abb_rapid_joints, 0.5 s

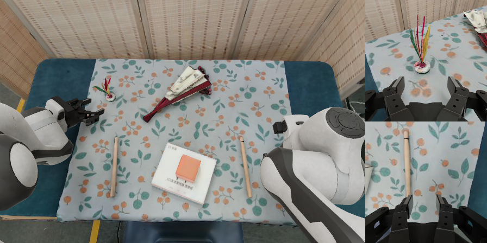R joints -3 -20 -3 -159 -2 139 -53, 368 -288 170, -1 0 -100, 7 -100 0, 38. L joints 16 33 9 -120 -102 127 102, 618 383 55, 68 -51 -53, -59 -81 1, 70. Camera 205 1 864, 40 2 -92, 2 -100 -1
T_ROB_R: MoveAbsJ [-3.2,-20.2,-2.7,-159.1,-1.8,138.8,-53.4], vmax, fine, tool0;
T_ROB_R: g_MoveTo 37.6;
T_ROB_L: MoveAbsJ [15.6,33.1,9.1,-119.9,-102.4,127.4,101.7], vmax, fine, tool0;
T_ROB_L: g_MoveTo 70.2;

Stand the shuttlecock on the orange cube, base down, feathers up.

T_ROB_L: MoveAbsJ [17.1,35.3,7.9,-118.0,-104.0,126.2,103.2], vmax, fine, tool0;
T_ROB_L: g_MoveTo 70.0;
